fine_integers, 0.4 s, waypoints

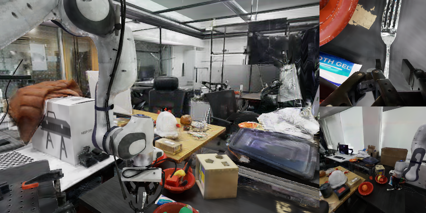R 483 32 36, -1 2 -100, -80 60 2, 36. Camera 160 -552 547, 56 80 -20, 82 -58 -1
48284,3161,3573,-14078,28073,303,3630

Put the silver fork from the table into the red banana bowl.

48594,3000,1582,-13869,28211,-8,3619
